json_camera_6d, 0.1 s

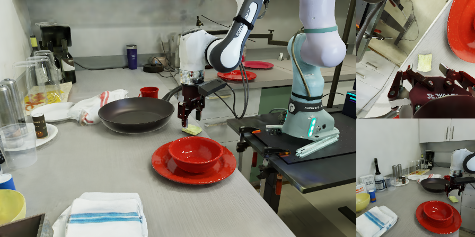R 51 20 1042, 1 92 39, -61 32 -73, 83. Camera 465, 0 -92 -39
{"arm": {"position": [0.051, 0.020, 1.042], "rotation": [0.794, 0.231, -0.562, -0.608, 0.318, -0.727], "gripper": 0.083}}

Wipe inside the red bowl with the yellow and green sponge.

{"arm": {"position": [0.053, -0.025, 1.023], "rotation": [0.798, 0.236, -0.555, -0.603, 0.315, -0.733], "gripper": 0.084}}
